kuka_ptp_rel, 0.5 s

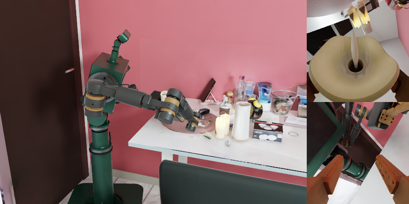R joints 7 72 140 76 4 71 -86, 360 -58 123, -69 70 -18, 58 39 -71, 38. L joints -57 -129 141 -150 -19 58 -85, 404 96 109, 72 -68 9, 59 68 44, 52. Base. Camera 378 -1812 812, -3 94 -34, 100 3 0

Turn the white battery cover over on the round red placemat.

R: PTP_REL {A1 -4.16, A2 -0.78, A3 3.61, A4 -5.04, A5 -11.31, A6 1.69, A7 -22.78}
R: GRIP(38.2)
L: GRIP(11.1)
